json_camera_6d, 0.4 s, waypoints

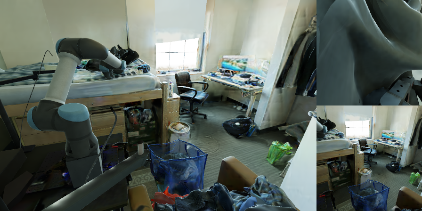R -508 -425 1497, -22 9 97, 88 45 16, 85. Camera 1434, 0 -92 -39
{"arm": {"position": [-0.508, -0.425, 1.497], "rotation": [0.422, -0.890, 0.173, 0.880, 0.448, 0.159], "gripper": 0.085}}

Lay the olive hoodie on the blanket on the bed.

{"arm": {"position": [-0.502, -0.412, 1.506], "rotation": [0.421, -0.889, 0.180, 0.880, 0.448, 0.156], "gripper": 0.085}}
